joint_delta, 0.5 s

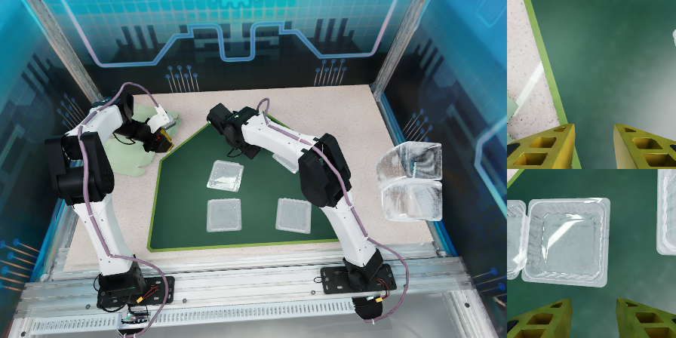R joints 43 131 115 -60 31 85, 423 -30 94, 50 -23 -83, -67 -72 -20, 29. L joints 5 122 96 -53 37 64, 453 246 82, 20 -58 -79, -90 -43 9, 27. Camera -136 -6 824, 53 -3 -85, -6 -100 0

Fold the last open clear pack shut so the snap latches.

R502499493490516504501 L499473476530557552501
